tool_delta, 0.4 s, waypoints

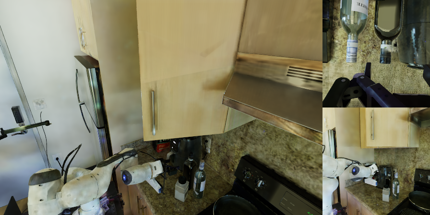R 80 757 798, 73 33 59, -64 3 77, 78. Camera 1056, 0 42 91, 100 0 0

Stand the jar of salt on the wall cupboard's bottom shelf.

R626465516494490502499
